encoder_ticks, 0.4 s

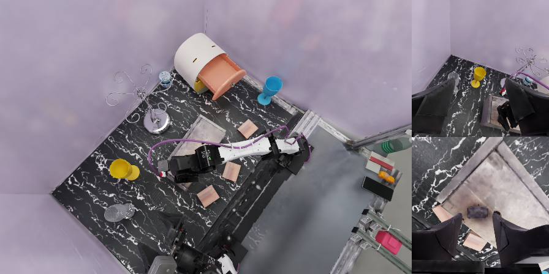R joints 53 138 148 -71 2 5, 328 119 164, 32 35 -88, 74 -68 0, 56. L joints -13 51 84 -32 -26 -14, 265 311 479, 97 22 2, 21 -94 26, 91. Camera 207 161 1056, 16 -23 -96, -79 -62 1
2649,3621,3730,1242,2073,2105,56,1901,2627,3000,1689,1754,1884,91

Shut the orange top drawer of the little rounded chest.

2651,3449,3515,1374,2148,2164,57,1901,2627,3000,1689,1754,1884,91
